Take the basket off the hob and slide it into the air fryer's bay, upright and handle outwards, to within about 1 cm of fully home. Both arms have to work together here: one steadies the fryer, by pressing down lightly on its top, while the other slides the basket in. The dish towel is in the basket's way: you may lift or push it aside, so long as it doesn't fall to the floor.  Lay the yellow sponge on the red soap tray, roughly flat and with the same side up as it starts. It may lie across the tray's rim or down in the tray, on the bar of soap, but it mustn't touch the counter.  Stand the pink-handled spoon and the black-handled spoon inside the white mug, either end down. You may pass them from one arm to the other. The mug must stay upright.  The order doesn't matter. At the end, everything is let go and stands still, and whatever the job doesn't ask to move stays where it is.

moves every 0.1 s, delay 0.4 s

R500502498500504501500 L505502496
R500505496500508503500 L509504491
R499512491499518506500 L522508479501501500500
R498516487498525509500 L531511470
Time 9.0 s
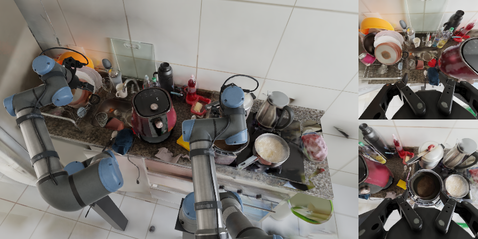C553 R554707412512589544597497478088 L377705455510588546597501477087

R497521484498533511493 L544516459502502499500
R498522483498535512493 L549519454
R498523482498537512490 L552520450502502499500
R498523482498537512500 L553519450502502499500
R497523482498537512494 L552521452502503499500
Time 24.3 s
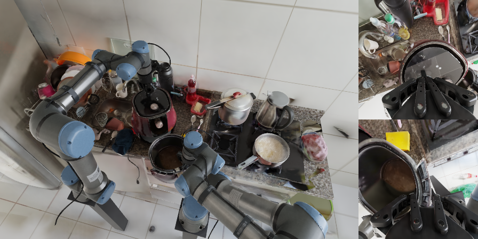C553 R508774379495600507579509440038 L455728466500600500583500444000

R482501537
R485500536
R489501535
R490501534500501501490
R492502531
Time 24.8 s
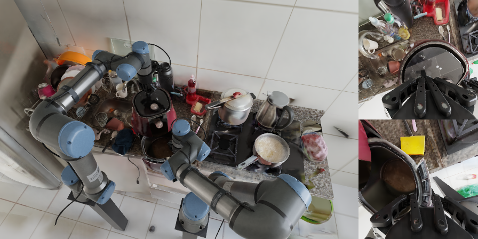C553 R496775395495600507579508439038 L455729466500600500583500444000

R494502528501500502490
R496504523501500503490
R497505520502500504490
R499507513502500505490
R501508507503499505490
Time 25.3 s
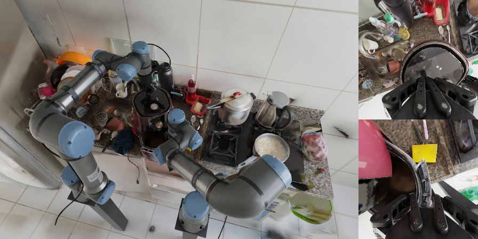C553 R491776410494600507578509438038 L455729466500600500583500444000

R502506500502500503517
R502502498501500501517
R502500498500500500517
R503501498500500500512
R503496496
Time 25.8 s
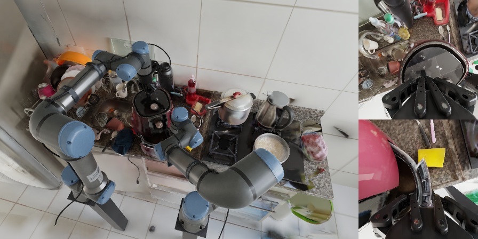C553 R491778417488599511577516439038 L455729466500600500583500444000

R503489496
R505477493
R506470492500499500500
R505473485503490497500
R502483479506482494500
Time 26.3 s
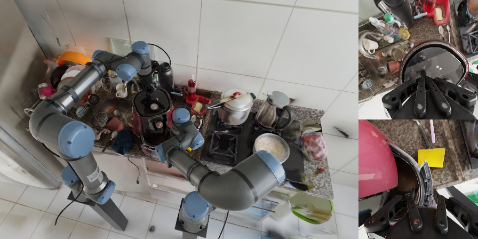C553 R492777417487598512577517439055 L455729466500600500583500444000

R498493470509472490500
R496497466510468489500
R495499464511465488500
R496500465512465488500
R495506465512466490500
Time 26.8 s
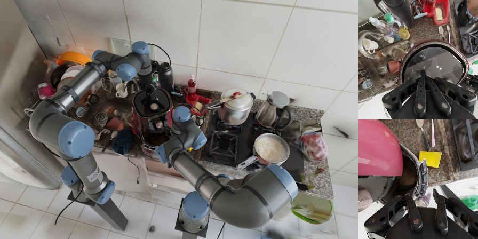C553 R493767411490598515586516451055 L455729466500600500583500444000

R494512465512467491500
R492526470511474495500
R492534475510479498500
R494532483506488500500
R496522488504492500500
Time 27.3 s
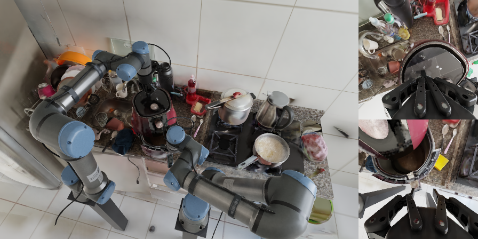C553 R491767395494595530600505504055 L455729466500600500583500444000

R499511495501497500500
R500506498
R502502500
R501502499
R501502499
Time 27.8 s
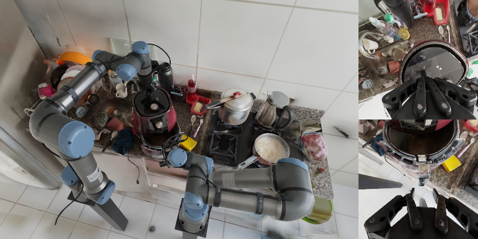C553 R488778386488591539596500530055 L455729466500600500583500444000

R501502499
hold
hold
hold
hold
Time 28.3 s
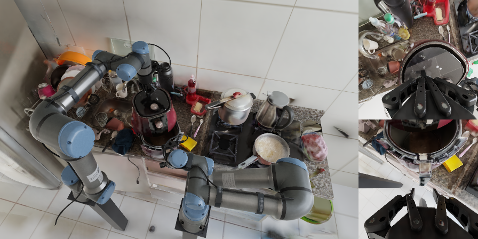C553 R488779386487591538595500531055 L455729466500600500583500444000

R499505503
R498509506 L500501500
R497519513
R495525518 L500502500
R495528520
R495526518
R500500500 L500500500
R500500500 L500500500
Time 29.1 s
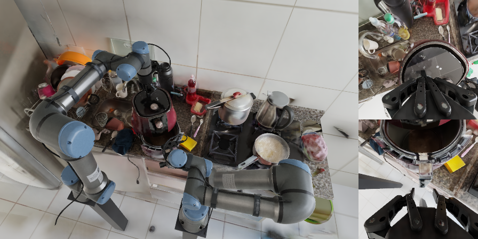C553 R487783389487591538595501530055 L455729466500600500583500444000

R498493499
R499507505
hold
hold
hold
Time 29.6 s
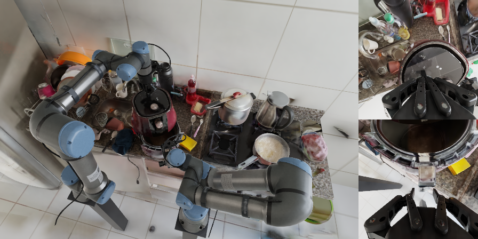C553 R486788393487592538595500530055 L455729466500600500583500444000

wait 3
R501503503
R501507505501500500500 L500500500
R500511507
R498512507 L500501500
R498507505500500500494
R499503502500500500494
R500499500500500500494
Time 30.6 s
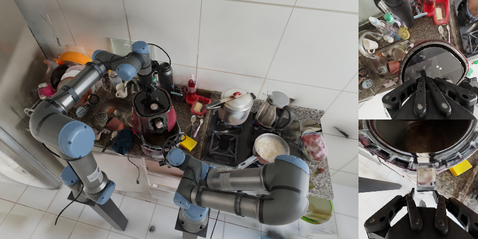C553 R486791394487591539595500530055 L455729466500600500583500444000

hold
hold
hold
hold
R499499500500500500460
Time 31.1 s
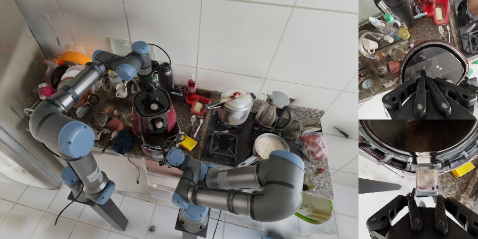C553 R485793396488591539595500530049 L455729466500600500583500444000

R499499500500500500460
R500499500500500500460
R500498500500500500464
R500495501500500500464
R500491502501500500464
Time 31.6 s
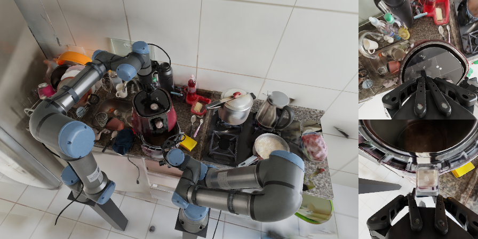C553 R485793396488591539595500530042 L455729466500600500583500444000

R500488502
R500487503
R499488505501500501490
R498490507
R496494511502500501490
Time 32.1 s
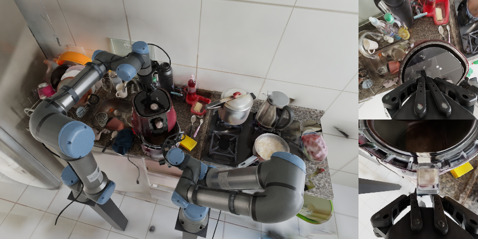C553 R485791396488591539595500530036 L455729466500600500583500444000

R494497514503500501490
R494500516503500501490
R494500516503500501490
R495500516
R493499516503500501490
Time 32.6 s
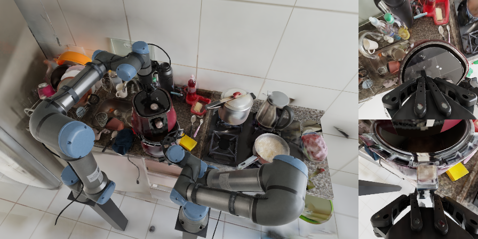C553 R484787399487590541595500530036 L455729466500600500583500444000

R494499516503500501490
R494499516503500501490
R495500516503500501490
R494500517
R493499516503500501490
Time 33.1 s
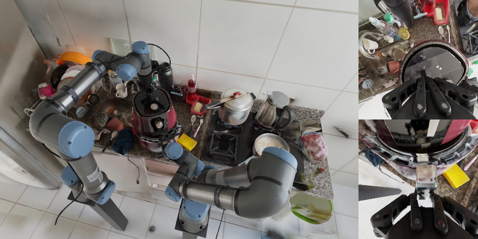C553 R482787406485588545595500531036 L455729466500600500583500444000

R494499515
R495499510
R497500507
R498500504
R498500505
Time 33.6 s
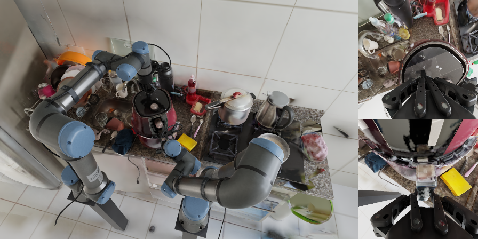C553 R479787413484586548595500531036 L455729466500600500583500444000

R498500505
R498500504
R498499503
R498498503
R498497502
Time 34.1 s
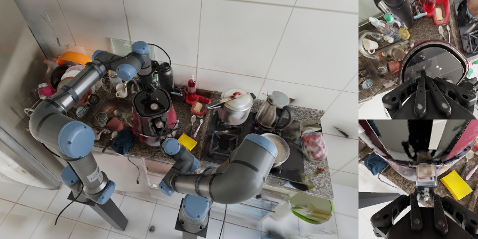C553 R478787416484586549595500531036 L455729466500600500583500444000

R497497502
R497497502
R498497502
R498497502
R498497502
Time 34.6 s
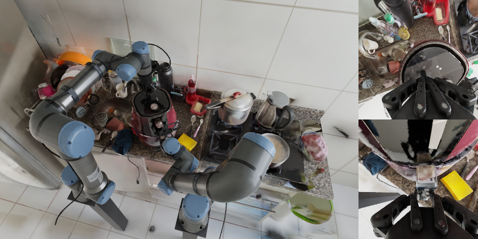C553 R478788416485586548595500531036 L455729466500600500583500444000

R498497502
R498497502
R498497502
R498497502
R498497502
R498497503
R498497504
R498497504
R497497504
R497497504
R497497504
R498496503
R498496502
R498496502
R498497502
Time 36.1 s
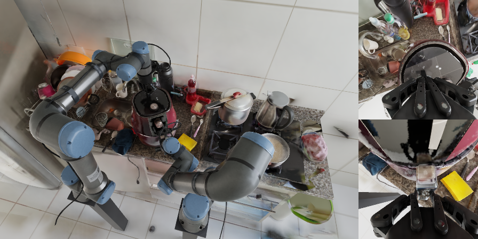C553 R478788417485586548595500531037 L455729466500600501583500444000

R498497502
R498497502
R498497502
R498497502
R498497502
R498497502
R498497502
R498497502501501501520 L500498500
R498497502501501501520 L500495500
R500492498501500501520 L500489500
R502489491501500500513 L500485501
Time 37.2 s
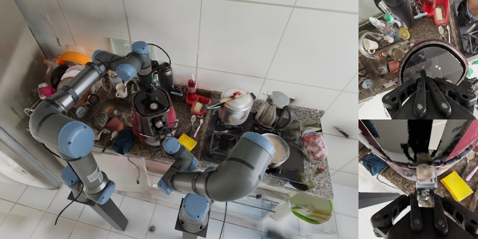C553 R478788417485586548595500531036 L455729466500600501583500444000

R508479481500501500500 L500473500502500499500
R512474475 L499463499503500498500
R529473479493512500507 L495455490512501492514
R542477486489521500507 L490453483519501486510
R557482494483533501516 L486457475527501480520
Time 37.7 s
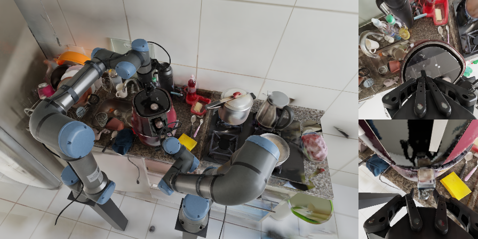C553 R478784415484586549595500530056 L455725466500600500583500444000

R560486496483535501509 L485460475529501479508
R556491501483538502524 L485463473531502478521
R548495503486538503516 L484462473531502478511
R535501508489540504516 L485465474529501479519
R527505510491541505505 L486468476527501481509
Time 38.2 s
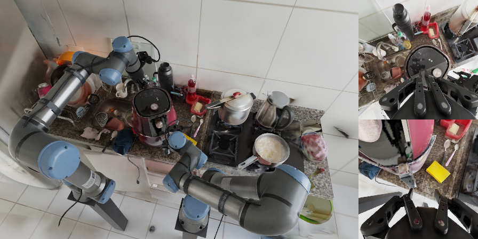C553 R495774409497592539600503502068 L452707459518595524582499443015

R517510513494541505500 L490476483519501487511
R512512514496541505500 L493483488513501491500
R507514516498541505500 L497491495506500496500
R505514517498542505500 L498496498503499498500
R504515517498541505500
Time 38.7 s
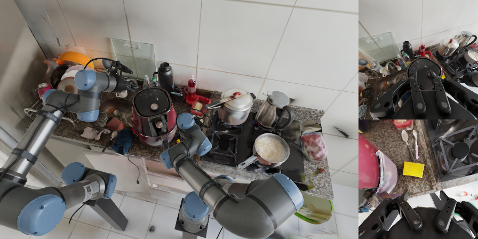C553 R513773412508598518582504443088 L446692447545565561581499441040

R504515518498541505500
R504515518499541505500
R504514517499542505500
R504515517499542505500
R504515517498542505500
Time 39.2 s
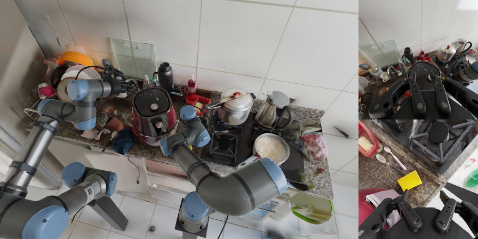C553 R516779419509599508531505405088 L445689445549557566581500441043

R503517517498540505500
R502519517498538505500
R497529514499527504500
R492537512499518502500
R490534507500507501500
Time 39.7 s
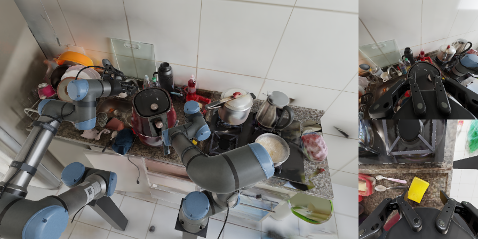C553 R518785427504600502466503406088 L445689445549557566581500441043

R492526504500503500500
R496513501
R498507499
hold
hold
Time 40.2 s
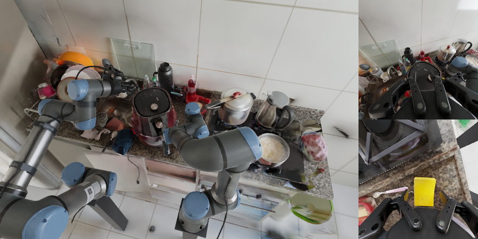C553 R516797433500600500437500422088 L445689445549557566581500441043

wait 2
R500505499
R500510498
R500518498
R500521498
R500520499
R500515500
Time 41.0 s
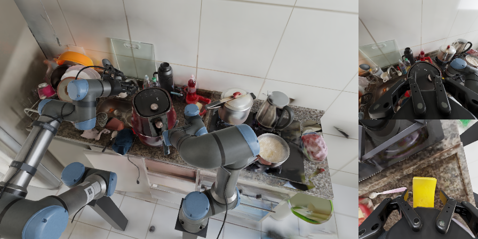C553 R515801433500600500437500422088 L445689445549557566581500441043

R500509500499500500460
R500505500499500500460
R500502499500500500460
R500501500500500500460
R500500500500500500460
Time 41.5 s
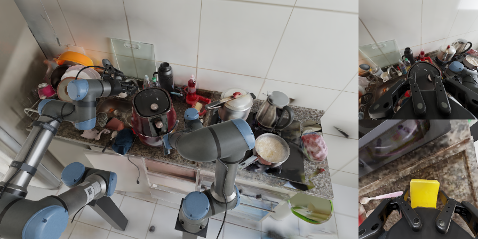C553 R515808433500600500437500422087 L445689445549557566581500441043

R500500500500500500460
R501496500500500500460
R501491500
R504479498
R506470497
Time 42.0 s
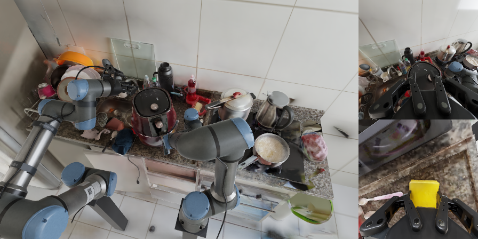C553 R515809433500600500437500422066 L445689445549557566581500441043

R510464496
R512465495
R510474496
R507482497
R503492499
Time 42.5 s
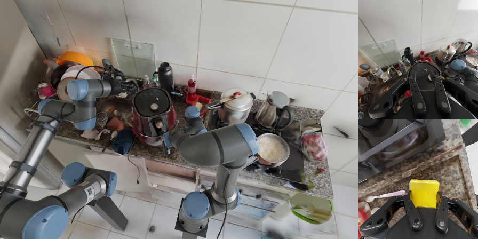C553 R517802432500600500437500422066 L445689445549557566581500441043

R501496500
hold
hold
R501493502
R502487504
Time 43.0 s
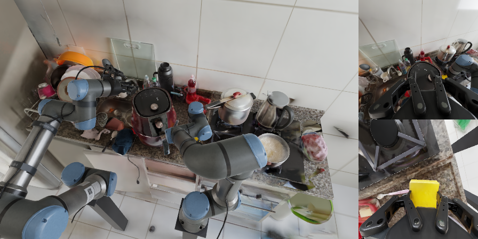C553 R520793430500600500437500422066 L445689445549557566581500441043

R506469508
R508456511
R509451527500495500490
R507457539500491500490
R503474559500484500490
R500486568500481500490
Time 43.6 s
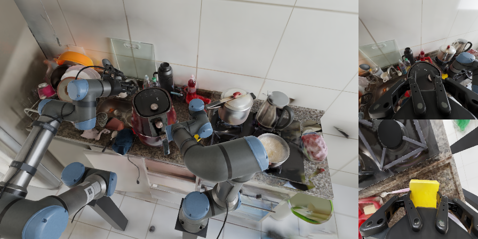C553 R521786432501600500437500422066 L445689445549557566581500441043

R498498575500478500490
R499498575500479500490
R505505574499483500490
R511509573499488500490
R525520566499498500490
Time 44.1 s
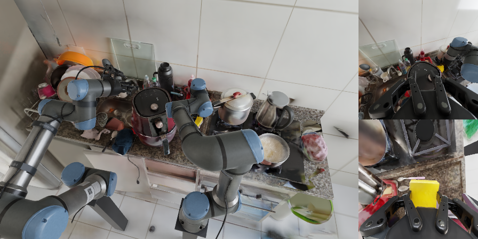C553 R523772454500600500454500411066 L445689445549557566581500441043

R534526559500505500490
R538533548500511500490
R535534542500512500490
R525537528500509500490
R517540518500505500490
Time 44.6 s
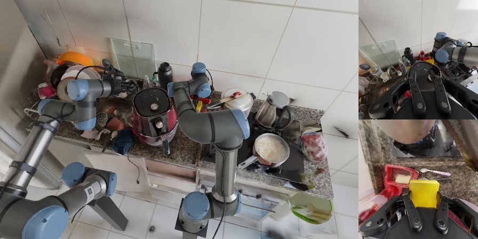C553 R528776487500600500471500404066 L445689445549557566581500441043

R507536507
R504532504
R502523501
R501517500
R501509499499500500522
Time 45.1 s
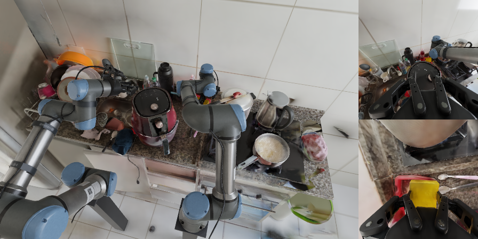C553 R540791502500600500459500409066 L445689445549557566581500441043

R500506500499500500523
R500503500500500500522
R500501500500500500515
hold
hold
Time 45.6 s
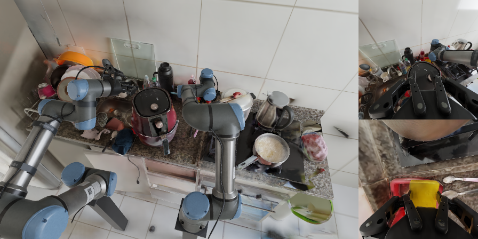C553 R540799502500600500459500409069 L445689445549557566581500441043

hold
hold
R500493500
R499487499
R497468498
